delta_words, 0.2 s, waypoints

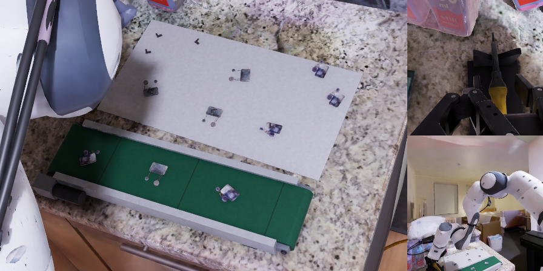R -355 801 706, 3 83 55, 100 1 -7, 46. Camera 863, -14 84 52, 99 16 0

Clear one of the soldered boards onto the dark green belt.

R right 5 up 30 near 5 tipnear 1 tipright 1 close 7
